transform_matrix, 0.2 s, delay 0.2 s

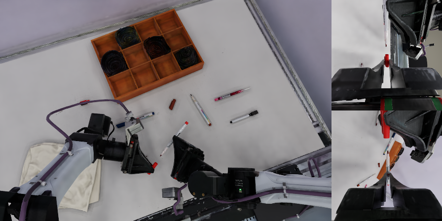R 225 -54 104, 70 46 -54, 31 49 82, 9. L 185 46 66, -42 -85 -31, -56 -2 83, 13. Camera 152 4 755, 26 -9 -96, -34 -94 0
right matrix: -0.641 0.310 0.702 0.225 0.740 0.490 0.460 -0.054 -0.201 0.815 -0.543 0.104; gripper: 0.009
left matrix: 0.715 -0.560 -0.419 0.185 -0.520 -0.024 -0.854 0.046 0.468 0.828 -0.308 0.066; gripper: 0.013

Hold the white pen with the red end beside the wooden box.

right matrix: -0.650 0.298 0.699 0.222 0.732 0.493 0.471 -0.057 -0.204 0.817 -0.539 0.101; gripper: 0.000
left matrix: 0.715 -0.559 -0.420 0.185 -0.519 -0.023 -0.854 0.046 0.468 0.829 -0.306 0.066; gripper: 0.000
